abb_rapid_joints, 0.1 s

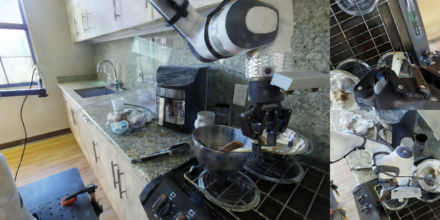R joints -12 15 -14 -111 -9 127 -89, 541 -294 202, -6 -18 -98, -93 38 -1, 42. Camera 134 -414 420, 59 74 -33, 78 -62 -1
MoveAbsJ [-11.9,15.2,-14.1,-110.6,-9.2,126.6,-89.0], vmax, fine, tool0;
g_MoveTo 41.9;

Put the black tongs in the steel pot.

MoveAbsJ [-8.1,8.5,-13.2,-111.0,-9.3,117.6,-77.0], vmax, fine, tool0;
g_MoveTo 49.8;
